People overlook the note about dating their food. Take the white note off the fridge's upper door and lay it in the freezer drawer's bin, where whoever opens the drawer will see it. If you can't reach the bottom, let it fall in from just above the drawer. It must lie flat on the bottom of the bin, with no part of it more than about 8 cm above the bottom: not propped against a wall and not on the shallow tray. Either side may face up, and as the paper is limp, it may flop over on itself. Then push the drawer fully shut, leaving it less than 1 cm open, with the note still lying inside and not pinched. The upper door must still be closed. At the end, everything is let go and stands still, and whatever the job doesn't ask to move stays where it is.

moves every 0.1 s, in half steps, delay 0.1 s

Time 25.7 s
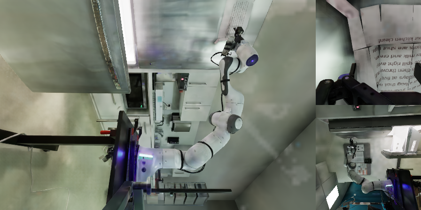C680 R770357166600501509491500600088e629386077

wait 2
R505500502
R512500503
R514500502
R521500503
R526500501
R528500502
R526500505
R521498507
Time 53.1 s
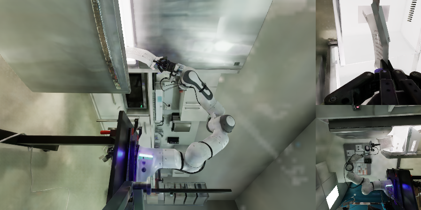C680 R727508131513596526516472595003e634387060

R482578520509494524498
R479582521508494521498
R477592522508494521498
R478574521507494519498
R481578518505494513498
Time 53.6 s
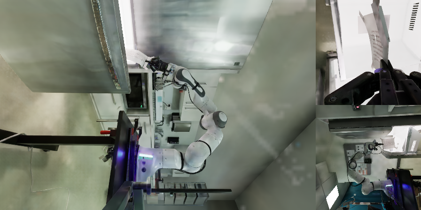C680 R727523132504595530519469593003e642397059

R483584514504494511498
R484594515503494508498
R484576515504494506498
R486582518502494505498
R487586518503496503498
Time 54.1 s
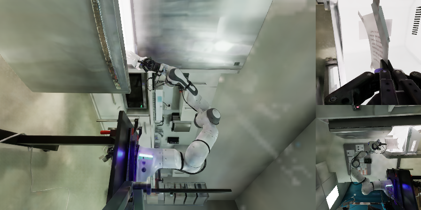C680 R726537131501594533520468593003e647407058

R487596518503496503498
R487578520501494503498
R487584518501494503498
R487588518501494503498
R488598517501494503498
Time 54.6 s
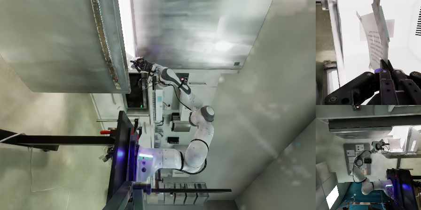C680 R726551132501594534520466592003e651416059

R488580517501494503498
R488586517501494503498
R490590517501494503498
R490600517501494503498
R490580517501494503498
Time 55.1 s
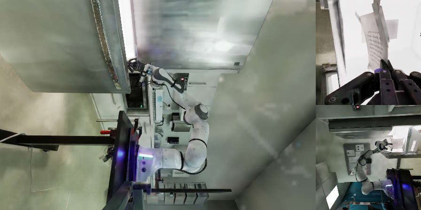C680 R726565131501593536520465591003e654428060

R490586517501494503498
R490590517501494503498
R490600517
R490582517
R489588519
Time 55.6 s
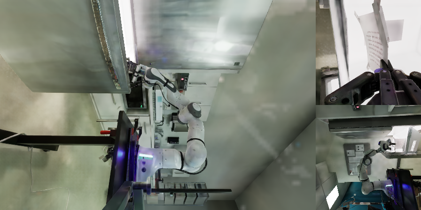C680 R726580131501593537520464591003e655440062

R491592520502494501498
R492602518
R490582517
R489586519
R489584524
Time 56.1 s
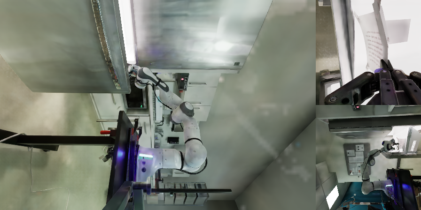C680 R726594131501593538520463591003e654454064

R491568525
R489564534500494504498
R488556541500494504498
R488548545499494506498e469562559
R486536542499494506498e474548552
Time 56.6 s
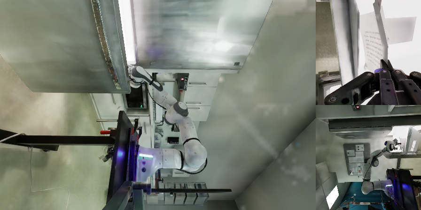C680 R727604133503593538519462591003e651466067

R486530540499494506498
R485526537499494506498
R483524532499494506498
R482526529499494506498
R480526530499494506498
